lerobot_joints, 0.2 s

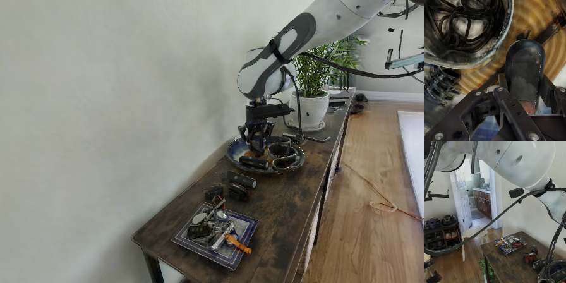R joints -21 55 -2 -76 4 131 16, 680 -275 43, 0 2 -100, 65 76 1, 41. Camera 371 422 437, 54 -73 -43, -82 -56 -8
{"j1.pos": -20.5, "j2.pos": 54.6, "j3.pos": -2.3, "j4.pos": -76.3, "j5.pos": 3.9, "j6.pos": 131.2, "j7.pos": 15.7, "grip.pos": 47}

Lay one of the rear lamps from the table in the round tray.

{"j1.pos": -20.7, "j2.pos": 56.8, "j3.pos": -2.3, "j4.pos": -73.5, "j5.pos": 3.3, "j6.pos": 130.7, "j7.pos": 15.0, "grip.pos": 1}
